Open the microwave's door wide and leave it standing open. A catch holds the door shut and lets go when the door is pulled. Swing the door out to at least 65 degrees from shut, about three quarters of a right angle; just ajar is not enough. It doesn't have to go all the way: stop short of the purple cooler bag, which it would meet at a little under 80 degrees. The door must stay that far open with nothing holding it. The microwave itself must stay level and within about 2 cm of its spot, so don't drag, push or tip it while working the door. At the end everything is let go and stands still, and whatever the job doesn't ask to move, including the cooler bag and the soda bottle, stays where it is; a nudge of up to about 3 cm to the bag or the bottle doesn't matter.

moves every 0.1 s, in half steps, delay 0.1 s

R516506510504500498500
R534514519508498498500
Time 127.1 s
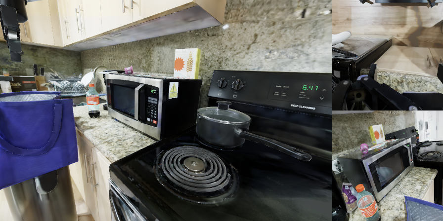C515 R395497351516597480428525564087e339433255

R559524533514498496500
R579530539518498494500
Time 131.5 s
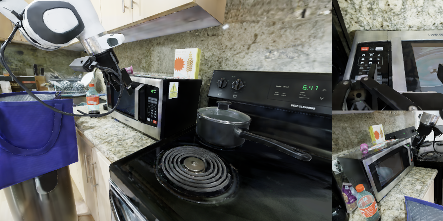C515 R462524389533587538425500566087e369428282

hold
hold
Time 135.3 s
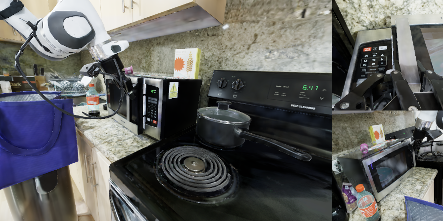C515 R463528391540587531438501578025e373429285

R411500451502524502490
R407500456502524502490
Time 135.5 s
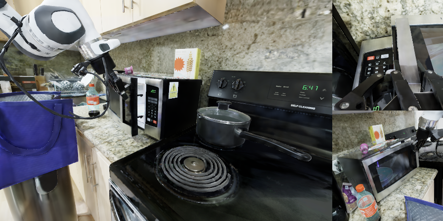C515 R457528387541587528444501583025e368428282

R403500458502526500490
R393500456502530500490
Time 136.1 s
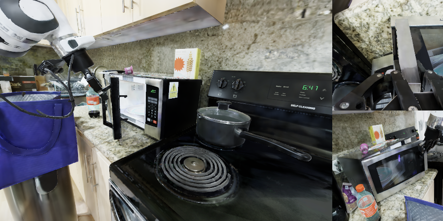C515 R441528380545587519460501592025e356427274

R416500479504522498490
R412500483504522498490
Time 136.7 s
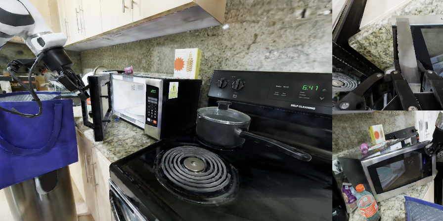C515 R424528375550586509479502598025e346429269

R404500498504524502490
R390500500504528504490
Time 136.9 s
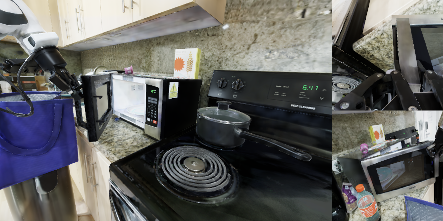C515 R419528375551586506485502599025e343429268

R412500501504522504490
R410500505504524504490
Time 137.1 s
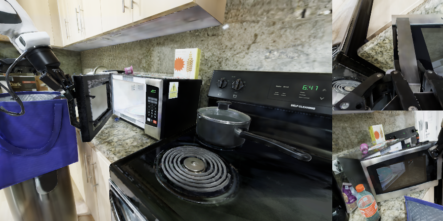C515 R412527375552586503492502600025e342430267

R406500510504526504490
R394500514504530506490
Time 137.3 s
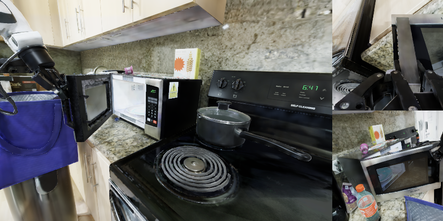C515 R407527375552585500497502600025e340430267

R416500511504524506490
R414500517504524506490
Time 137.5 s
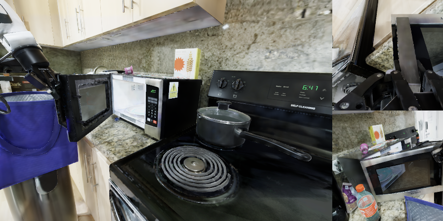C515 R401527375552585497504501600025e339431268

R410500521504526506490
R398500526504532506490
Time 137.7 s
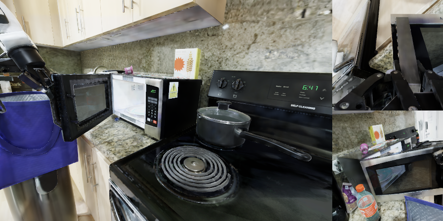C515 R396527376552585495509501600025e339430269

R418500521504526506490
R420500525502526508490
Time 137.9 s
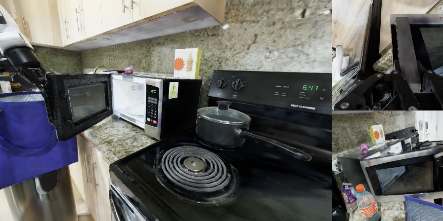C515 R389528378552585492515500599025e340430271

R426500525502526508490
R426500527502526508490
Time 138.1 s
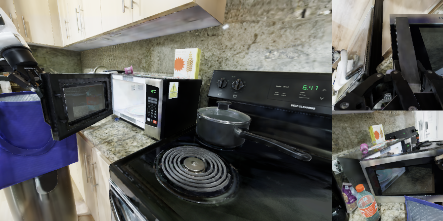C515 R385528379552585490520500598025e341430273

R430500527502524508490
R438500525502522508490
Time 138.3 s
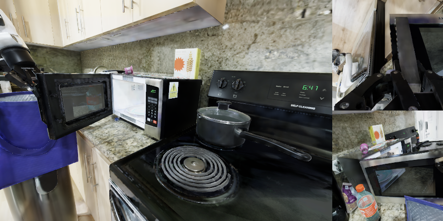C515 R381528380551585487525499597025e343430276

R448500523502520508490
R456500521500516506490
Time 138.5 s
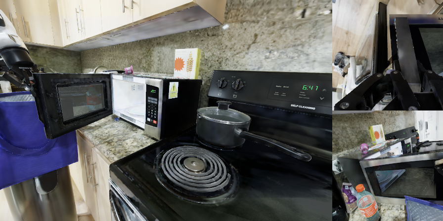C515 R377528382550585485529499596025e344429278

R468500515500512506490
R474498512500510504490
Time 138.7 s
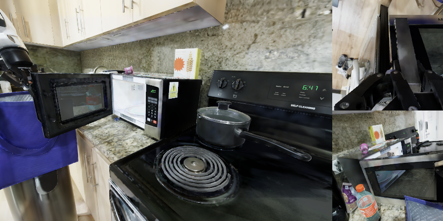C515 R375528383549586484532499595025e346429280

R478498510500508504490
R478498512500508502490
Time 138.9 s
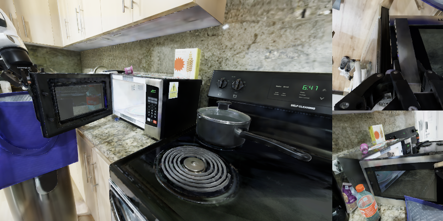C515 R373528384548586484534499594025e347429281

R480498510500508502490
R482498510500508502490
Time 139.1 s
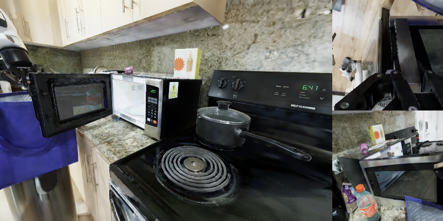C515 R372528384548586483535499594025e348429282

R484498510500508502490
R488498508500506502490
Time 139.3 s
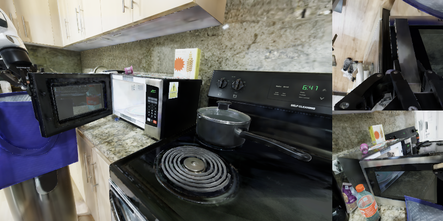C515 R371528385547586482536499593025e349429283

R492498506
R494498504
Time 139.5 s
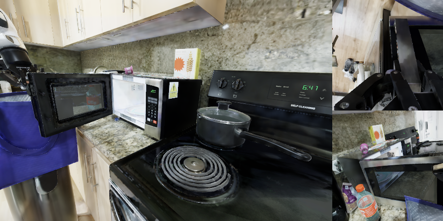C515 R370528385547586482537499593025e349429284

R498498502
hold
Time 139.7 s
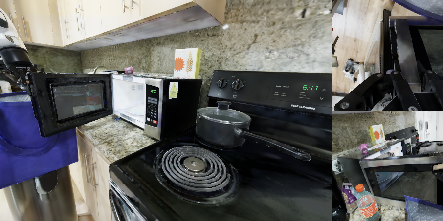C515 R370528385547587482537499593025e349429284

hold
hold
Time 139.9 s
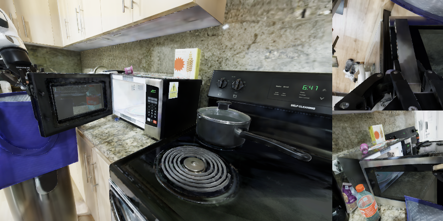C515 R370528385547587482537499593025e350429284

R500498500500502500526
R500498500500502500526
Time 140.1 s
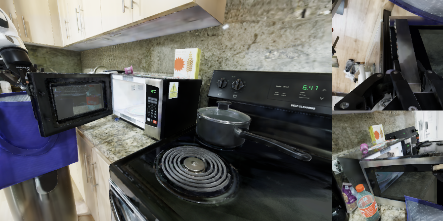C515 R370528385547587482538499593025e350429285

R502498500500500500525
R498502498500500500518
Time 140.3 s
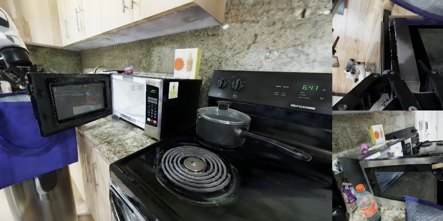C515 R371527386546587482539499592041e350429285

R496506496498498500510
R496508496
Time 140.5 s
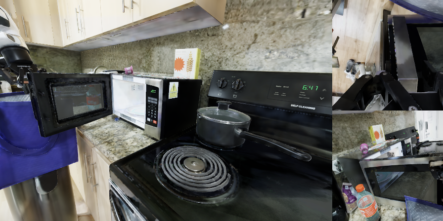C515 R371527386546587482539499592050e350429285

R496508496
R498506496
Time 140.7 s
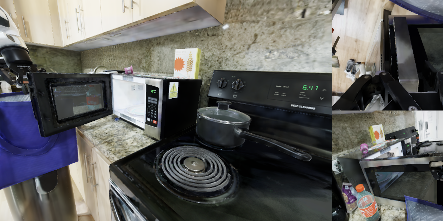C515 R370527386546587481538499592051e350429285

R500504498
R502502498
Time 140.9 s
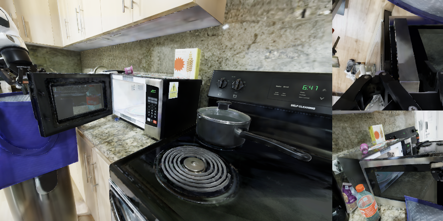C515 R370527385546587481538500592051e350429285

R502502498
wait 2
R494478502500500500536
R486456506500500500536
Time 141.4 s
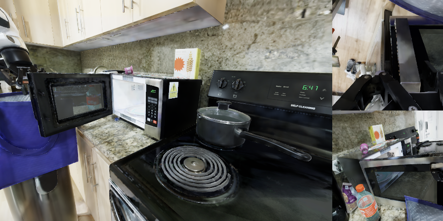C515 R370528385546587481538500592054e350429285

R478424510502500500533
R470400514502500500525
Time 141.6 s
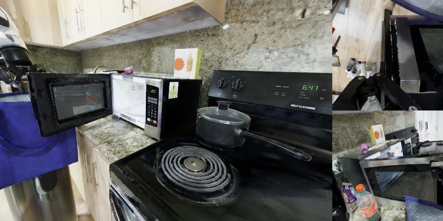C515 R369525386547586481538500592071e350429285

R468396513502498502516
R466404509500498504508
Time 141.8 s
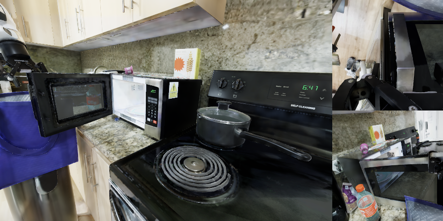C515 R368517387548586481538498592087e349429284

R470428504
R476450502498500508500
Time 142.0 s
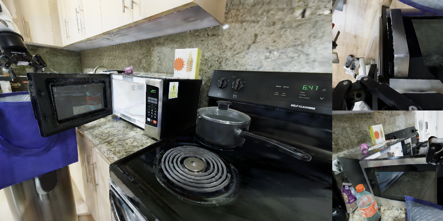C515 R366511388549585482538498593087e348429284

R482472500498500508500
R484484498498500508500
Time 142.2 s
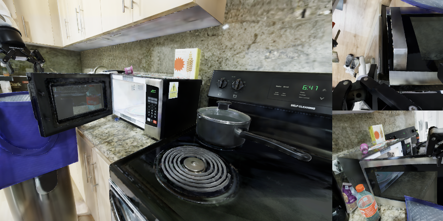C515 R366508388549585482538497593087e348429283

R486492498498500508500
R486494498498500508500
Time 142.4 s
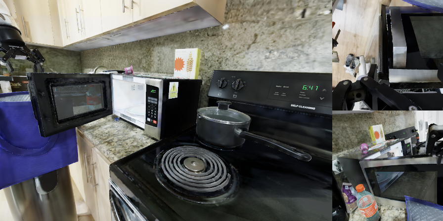C515 R366508388549585482538497592087e348429283

R486494498498500508500
R486494498498500508500
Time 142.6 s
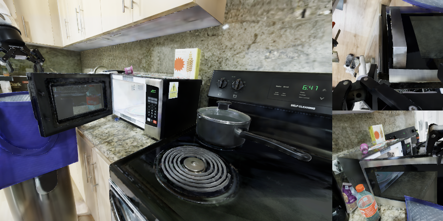C515 R365508388549585482538498592087e348429283

R488494498498500508500
R494496500
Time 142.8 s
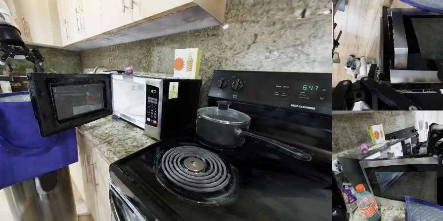C515 R364508388547586482538499593087e348429283

hold
hold
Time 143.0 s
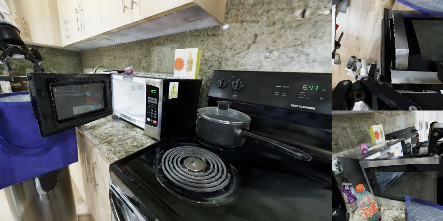C515 R363507388546587481538500593087e348429283

R504500500
R504500500
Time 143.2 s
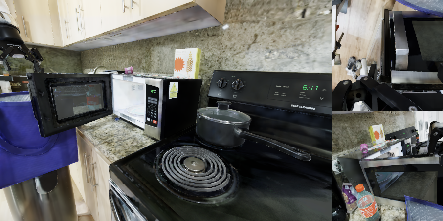C515 R364507388546587481538500593087e348429283

hold
hold
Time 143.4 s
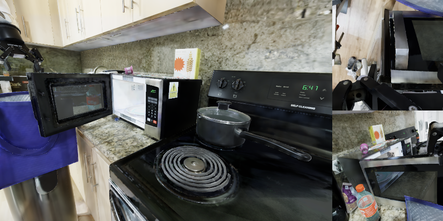C515 R364507388546587481538500593087e348429283

hold
hold
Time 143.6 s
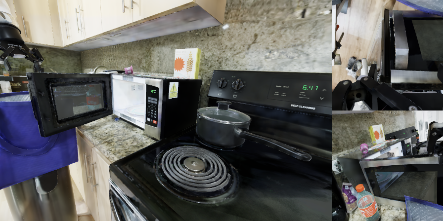C515 R364507388546587481538500592087e348429283

hold
hold
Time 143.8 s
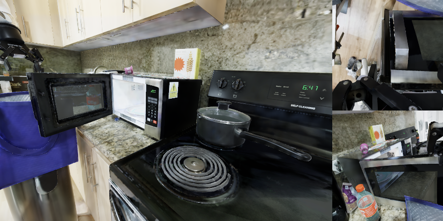C515 R364507388546587481538500592087e348429283

hold
hold
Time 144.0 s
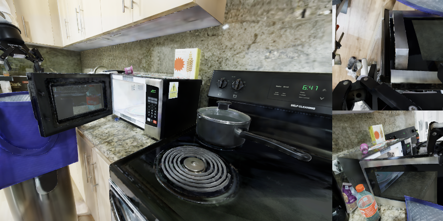C515 R364507388546587481538500592087e348429283

hold
hold
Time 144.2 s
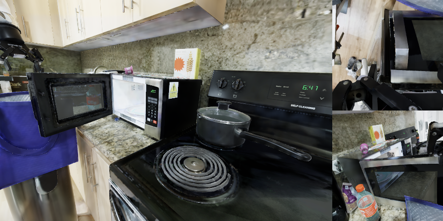C515 R364507388546587481538500592087e348429283

hold
hold
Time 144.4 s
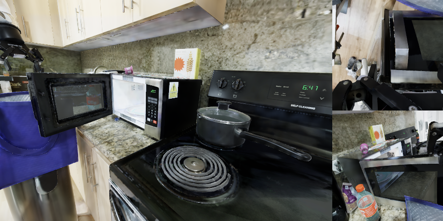C515 R364507388546587481538500592087e348429283

done
